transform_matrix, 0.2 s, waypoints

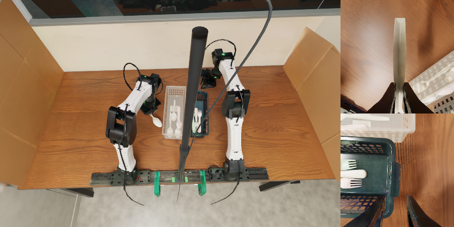R 488 -157 141, 9 40 -91, 99 -11 5, 25. L 310 148 137, -2 8 -100, 61 -79 -8, 10. Camera -199 46 985, 51 -1 -86, -3 -100 -1
right matrix: 0.083 0.993 0.086 0.488 0.910 -0.110 0.400 -0.157 0.407 0.045 -0.912 0.141; gripper: 0.025
left matrix: 0.792 0.610 -0.023 0.310 0.610 -0.788 0.083 0.148 0.033 -0.080 -0.996 0.137; gripper: 0.010

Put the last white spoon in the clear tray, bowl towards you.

right matrix: 0.084 0.992 0.093 0.488 0.910 -0.114 0.399 -0.156 0.406 0.051 -0.912 0.141; gripper: 0.024
left matrix: 0.976 0.216 0.005 0.341 0.214 -0.970 0.112 0.078 0.029 -0.109 -0.994 0.137; gripper: 0.000
